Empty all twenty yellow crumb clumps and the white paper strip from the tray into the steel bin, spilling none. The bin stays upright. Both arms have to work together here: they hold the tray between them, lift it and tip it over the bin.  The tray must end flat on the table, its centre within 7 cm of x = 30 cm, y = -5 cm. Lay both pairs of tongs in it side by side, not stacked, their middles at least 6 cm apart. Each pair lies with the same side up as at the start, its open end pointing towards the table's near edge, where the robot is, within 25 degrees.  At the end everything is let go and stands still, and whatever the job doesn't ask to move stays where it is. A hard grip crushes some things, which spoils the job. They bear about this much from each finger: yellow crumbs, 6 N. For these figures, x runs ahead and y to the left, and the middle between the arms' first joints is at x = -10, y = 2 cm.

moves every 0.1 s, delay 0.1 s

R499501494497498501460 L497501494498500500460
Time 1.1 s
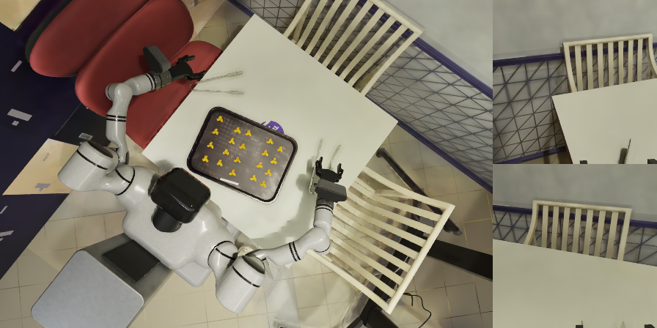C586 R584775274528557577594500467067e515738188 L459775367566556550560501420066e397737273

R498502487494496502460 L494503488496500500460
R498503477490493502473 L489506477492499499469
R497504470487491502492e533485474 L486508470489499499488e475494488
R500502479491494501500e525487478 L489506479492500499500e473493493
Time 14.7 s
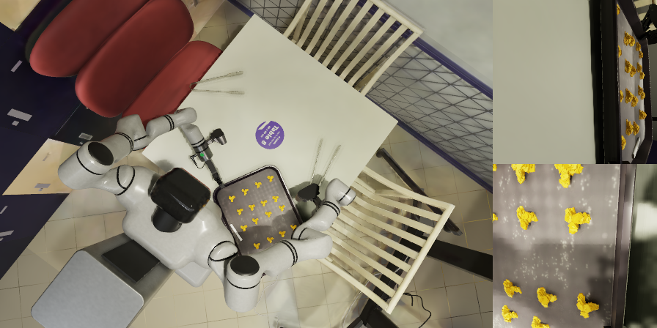C586 R565812205479586453583541538008e550716211 L480810249540550423519413454006e415734291

hold
R501494500 L500494500
R501488500 L500488500
R499486499 L499487500
R498486497 L499488500
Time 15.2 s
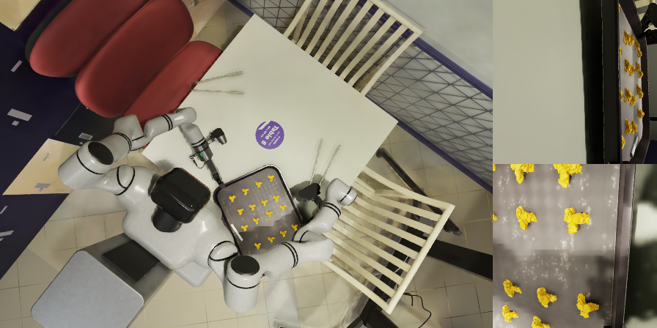C586 R566808206480586454583540539008e550716208 L481806249540550423519413454006e413733291

R500488492500503501493 L505487502501503501495
R502489488502506501493 L511485504503506501495e508492516
R505491480504509501493 L520483506506509500495e520487522
R506493476506511501493 L526481508507510500495
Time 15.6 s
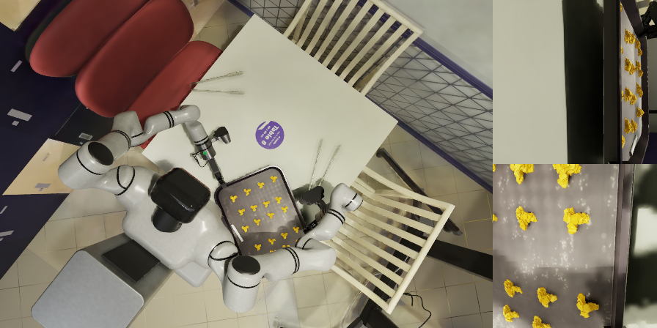C586 R567805202476588459585539535008e552715202 L485800250533553422517415449006e415731295

R504495481503508501493 L520487505505507500495
R504495482504507501493 L520486503505507500495
R506495481507509500493 L523482503507509500495
R506492478507509499493 L525477500508509498494
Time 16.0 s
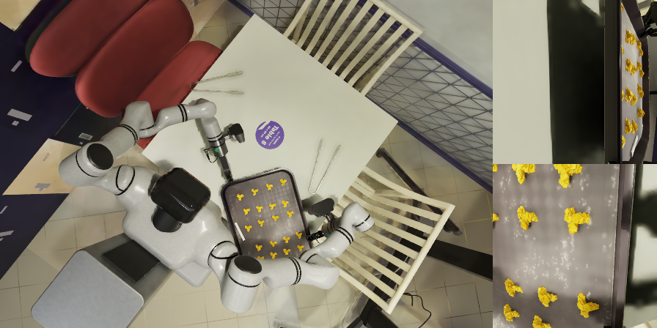C586 R570803195471591470589537528008e553713190 L494794253524560424510420440006e425726301

R505491480507507499493 L520476498508507498494
R503490483507506499493 L516475497509506498495e514482514
R503490484507506499493 L515476496509506498495e514480515
R502491486507505499493 L513479497508505497495
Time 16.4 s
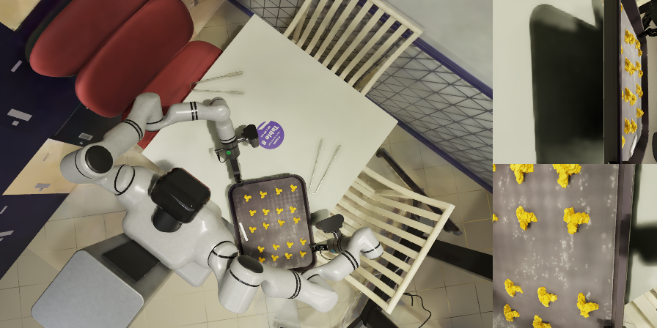C586 R572799188471595485592532524008e551711177 L501783251518569430502429430006e434719305

R502492487506504498493 L512482497507504497495
R501494489504504499493 L509487497506503498495
R501495490503503499493 L508490498505503499495
R501496492503503499493 L507492498504502499495
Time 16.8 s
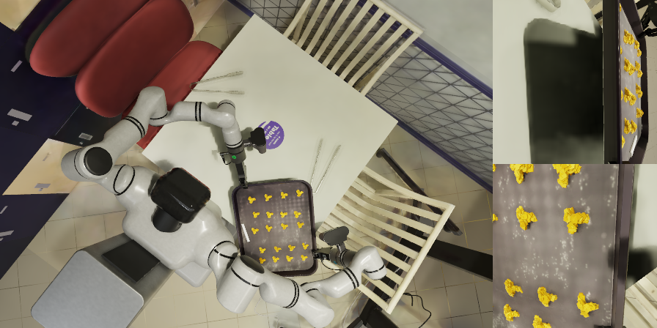C586 R573797185473596492593529522008e549710170 L505778249517574435498434425006e438715307

R500496493503502499493 L505492498503502499495
R500497494 L505493498503502499495
R501497494502502500493 L505493498503501499495e507488505
R501497494502502500493 L504494498502501499495e506488505
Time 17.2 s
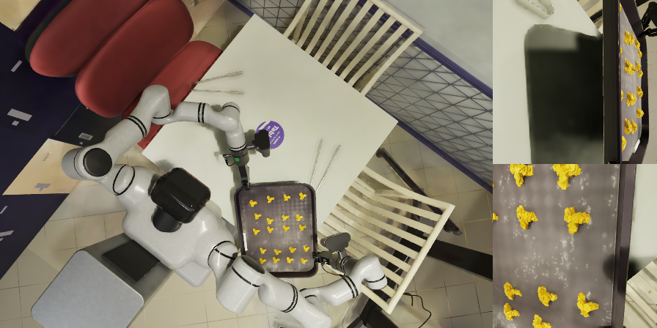C586 R574797183474596496594527521008e548709167 L507776248516576437495437422006e441712308

R500497494502502500493 L504494499502501499495
R500497495502502499493 L504495499502501499495
R500497494 L504495499502501499495
R500498494501502500493 L504495498503501500495
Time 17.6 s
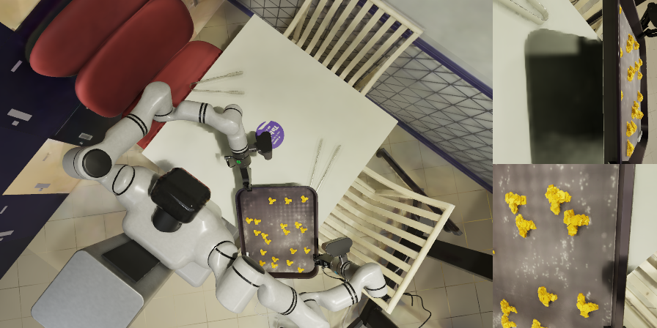C586 R574796182474597500595525520008e547708164 L508773247516577439493439421006e443709309

R501497494502502500493 L504495498503501499495
R501497494502502499493 L504494498502502499495
R501497494 L504494498502502499495
R501497494502501499493 L503494497502501499495
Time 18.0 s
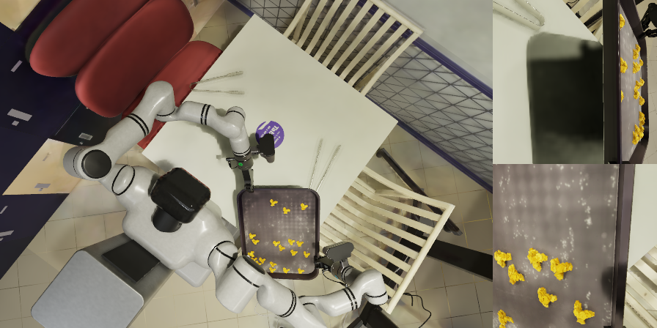C586 R574795180475597503595524519008e546708162 L510771246516579441491442419006e445706308

R501496494502502499493 L503494497503501499495
R500496494502503499493 L504494498503502499495e508488502
R501496494502502499493 L505494499503502499495e508487502
R501497494502502499493 L504494498503501499495
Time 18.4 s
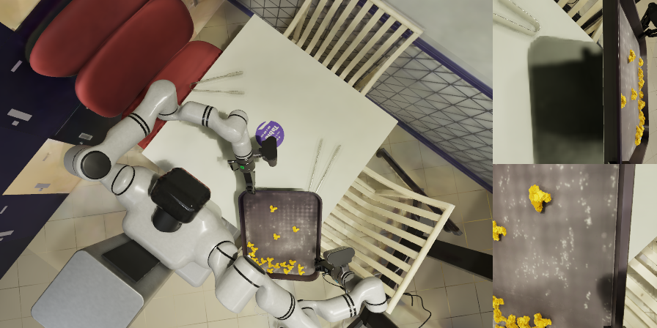C586 R575794178477597507596522518008e544707160 L511769245516581444488445417006e448703308

R501497495502502499493 L504494498502501499495
R500497494 L504495498502501499495
R501496494502502499493 L504495498502501499495
R501497494 L503495497502501499495
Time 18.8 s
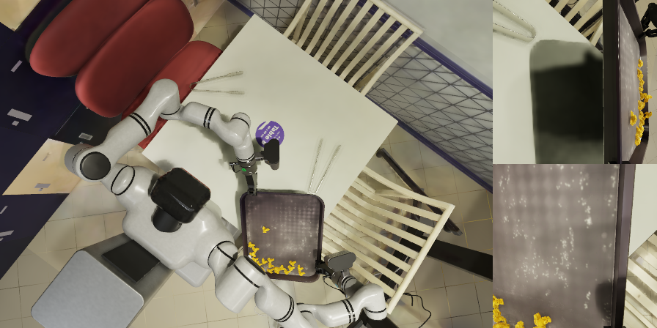C586 R576793177479597511597519517008e543706158 L513767244516582446486448416006e450701308

R501497494501501499493 L503495497502501499495
R502498494 L504496496
R503498493501501499493 L504497495502501499495
R504496493500501498493 L503499495501500498495
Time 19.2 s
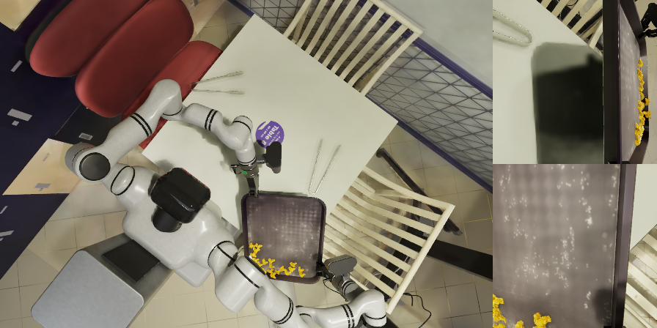C586 R576792175480597513597518516008e542706156 L514765242517583448484450415006e451700308

R505494493 L502502496500500497495
R506491492497501496493 L502507496498500496495e493505504
R507488491496500494493 L502510496497500495495e489509505
R506486491496500493493 L501512496495499494495
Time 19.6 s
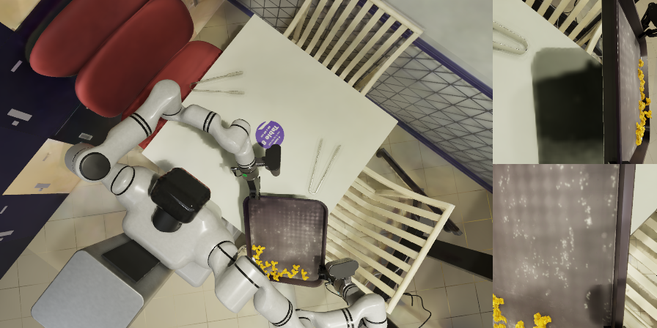C586 R579789172486598510598513516008e540704154 L515768240521581446481449416006e449702308

R506485490495500493493 L502514495494499493495
R505485489494500493493 L502516494494499493495
R505485489494501493493 L503516494495500493495
R503486489495501493493 L503514494495500494495
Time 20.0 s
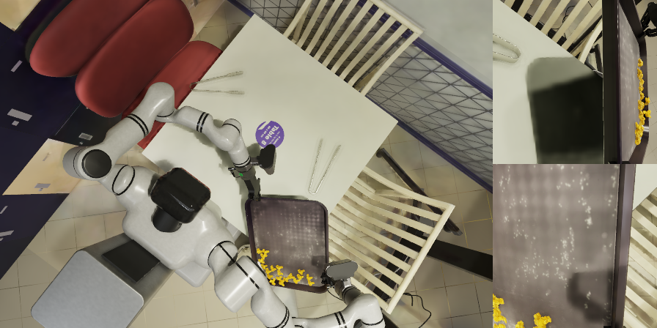C586 R582783169497600504599503515008e536703149 L517774238530574440475446420006e442710308

R503488490495501494493 L503513493495499495495
R503489490494500495493 L503514493494499495495
R503489490494501495493 L504514493494499495495e493511494
R502489490494501496493 L504513492494500497495e496509493
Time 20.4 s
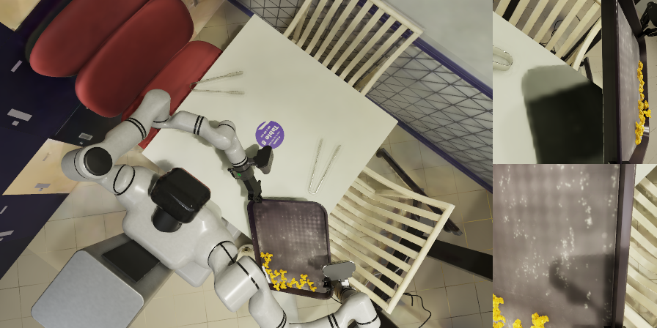C586 R584778166505600496599495515008e533701147 L518780235536567435469443424006e438717304

R502489490494501496493 L505513493494500497495
R502490491494500496493 L505513492494500497495
R501492491495501497493 L503511492494499498495
R500494493496501498493 L503509493495499499495
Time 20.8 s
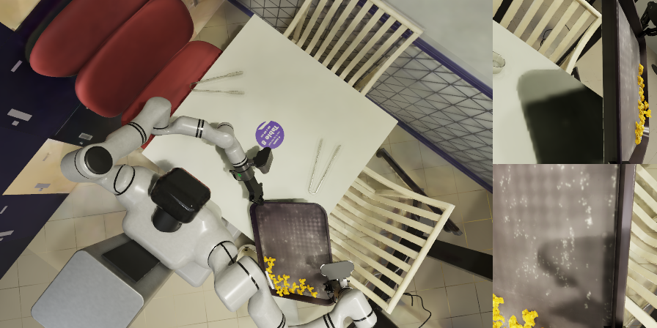C586 R585775163511599490599491515008e532700145 L520785233539560430466439428006e437721300

R499496495497501499493 L501505496497500500495e503499499
R499497495497501499493 L501503496498500500495e504496502
R500497496 L503504498498500499495
R500496495497501499493 L503505497497500499495
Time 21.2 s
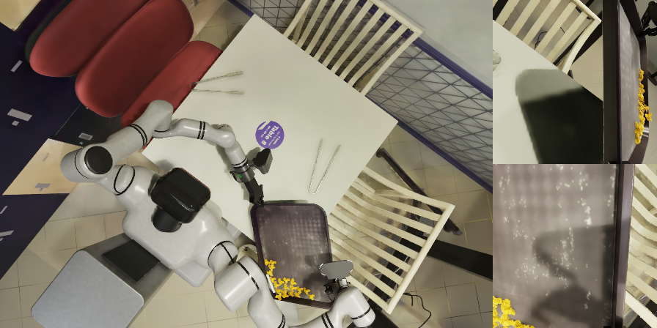C586 R585774162512598487598490514008e532700145 L521787232539557428465437431006e438722298

R500496495496501499493 L502505496497500499495
R500496495497500499493 L502505495497500499495
R500496496498500499493 L502503496
R500497497 L501501498e503497502
